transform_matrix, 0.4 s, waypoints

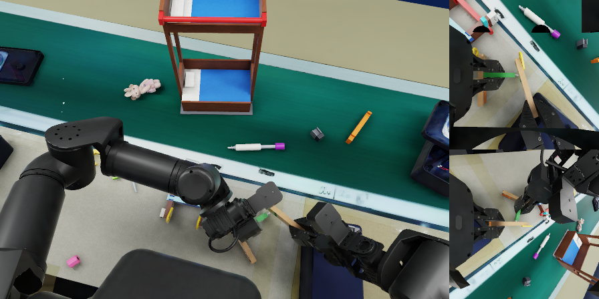R 290 -195 86, 25 43 -87, 86 -50 0, 14. L 283 -83 23, 18 -19 -97, -72 -70 0, 14. Camera 126 -43 881, 38 10 -92, 25 -97 0
right matrix: 0.437 0.865 0.247 0.290 0.749 -0.502 0.433 -0.195 0.499 -0.004 -0.867 0.086; gripper: 0.014
left matrix: 0.674 -0.717 0.181 0.283 -0.691 -0.697 -0.189 -0.083 0.262 0.002 -0.965 0.023; gripper: 0.014

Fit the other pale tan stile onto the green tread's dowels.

right matrix: 0.437 0.865 0.248 0.290 0.749 -0.502 0.433 -0.195 0.499 -0.004 -0.867 0.086; gripper: 0.000
left matrix: 0.712 -0.683 0.162 0.267 -0.650 -0.729 -0.216 -0.080 0.265 0.048 -0.963 0.040; gripper: 0.000
